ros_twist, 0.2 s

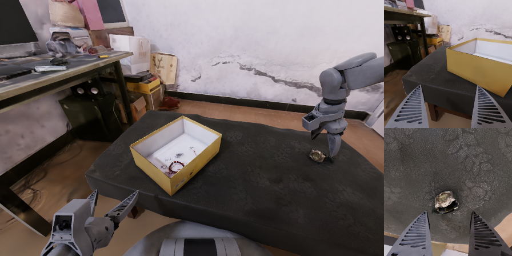R 558 -560 76, 6 -36 -93, 99 15 1, 98. L 323 265 74, 91 1 -41, 0 -100 -2, 119. Base. Camera 42 24 538, 81 0 -58, 0 -100 0

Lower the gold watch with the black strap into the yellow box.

right_twist: {linear: {x: -0.006, y: 0.014, z: -0.060}, angular: {x: -0.01, y: 0.03, z: 0.03}}
right_gripper: {position: 0.100}
left_twist: {linear: {x: 0.000, y: 0.000, z: 0.000}, angular: {x: 0.00, y: 0.00, z: 0.00}}
left_gripper: {position: 0.119}
cmd_vel: {linear: {x: 0.000, y: 0.000}, angular: {z: 0.00}}
